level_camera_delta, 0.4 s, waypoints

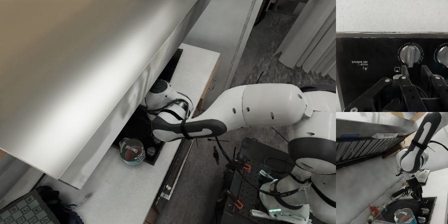R -53 791 421, -5 100 2, -40 0 -91, 26. Camera 1065, 0 83 56, 100 0 0

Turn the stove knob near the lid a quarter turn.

R502551496499501501499
